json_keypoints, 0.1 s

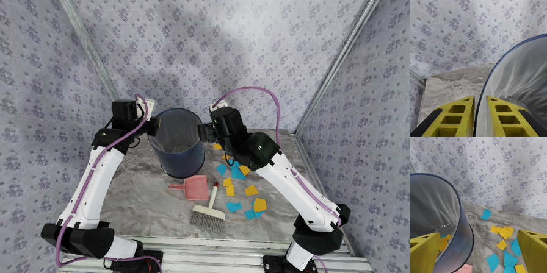R 369 1 425, 88 28 -39, 31 -95 2, 79. L 434 249 383, 86 -15 -48, -22 -97 -9, 9. Camera -65 9 831, 68 4 -73, 4 -100 -2
{"right": {"points": [263.8, -32.5, 472.3, 353.8, 47.5, 424.1, 384.3, -46.3, 426.4]}, "left": {"points": [330.8, 267.3, 441.1, 431.0, 235.0, 381.7, 437.4, 263.3, 384.2]}}

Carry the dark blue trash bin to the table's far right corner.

{"right": {"points": [269.4, 3.9, 468.1, 357.7, 83.6, 416.1, 389.0, -10.1, 419.8]}, "left": {"points": [315.3, 262.1, 444.1, 416.9, 230.9, 387.5, 422.0, 250.1, 389.5]}}
